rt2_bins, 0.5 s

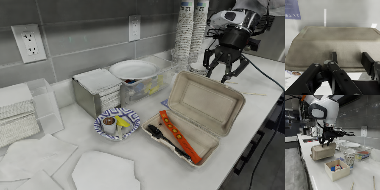R 465 -27 172, 10 46 -88, -98 22 0, 46. Camera 405 528 422, 44 -72 -53, -84 -54 4

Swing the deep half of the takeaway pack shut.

0 146 203 132 87 138 128 120
